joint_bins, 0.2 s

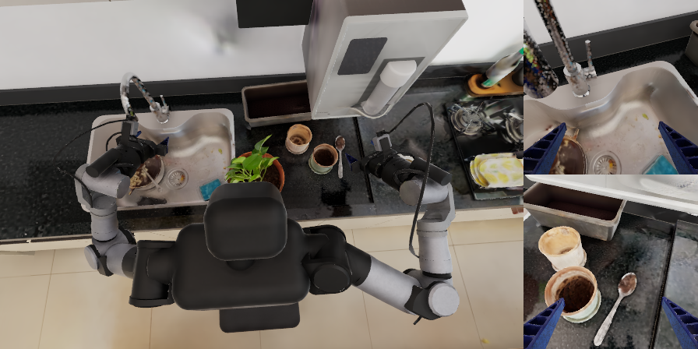R joints 39 -66 -58 -122 -106 57 -115, 344 -419 200, 76 31 -57, 38 -92 1, 103. L joints -15 47 28 -132 59 87 83, 443 310 201, 79 -23 -56, -28 -96 -1, 103. Camera -6 -50 1058, 31 -2 -95, -7 -100 0

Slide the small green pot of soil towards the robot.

128 124 135 128 130 127 131 184 128 128 128 128 128 128 128 255
